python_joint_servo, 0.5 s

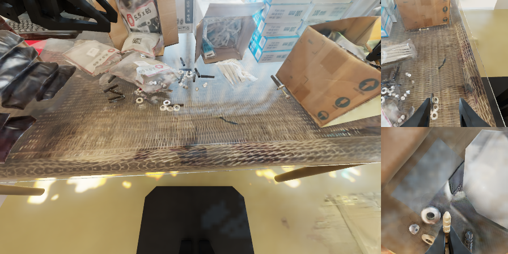R joints -118 70 118 -83 -98 45 79, 528 -426 151, 12 14 -98, 82 -57 2, 3. L joints 91 -64 -78 106 108 -48 -48, 453 152 250, -3 -87 -49, -100 3 0, 29. Torso joints 140. Base. Camera 219 26 332, 50 0 -86, 0 -100 0
right.servo_j([-2.067, 1.228, 2.053, -1.440, -1.714, 0.787, 1.385])
right.gripper.move(0.003)
left.servo_j([1.595, -1.117, -1.368, 1.847, 1.881, -0.838, -0.835])
left.gripper.move(0.029)
torso.move(0.140)
base.move(0.000, 0.000, 0.000)

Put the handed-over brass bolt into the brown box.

right.servo_j([-2.052, 1.234, 2.057, -1.444, -1.696, 0.787, 1.364])
right.gripper.move(0.000)
left.servo_j([1.595, -1.124, -1.368, 1.846, 1.883, -0.840, -0.844])
left.gripper.move(0.030)
